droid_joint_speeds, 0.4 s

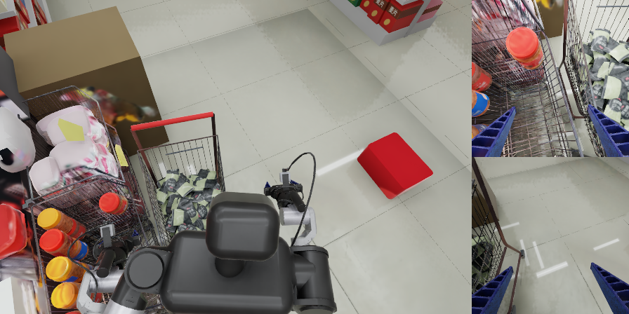R joints 1 -10 2 -120 -14 57 -95, 442 -210 237, 80 14 -58, 18 -98 0, 103. L joints 69 30 22 -143 33 26 73, 159 435 277, 70 21 -68, 28 -96 0, 98. Camera -95 -5 1421, 49 0 -87, 4 -100 2

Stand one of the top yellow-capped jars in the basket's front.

[0.00, 0.00, 0.00, 0.00, 0.00, 0.00, 0.00, 0.00, 0.16, -0.15, 0.50, 0.06, 0.27, 0.44, -0.50, 0.06]
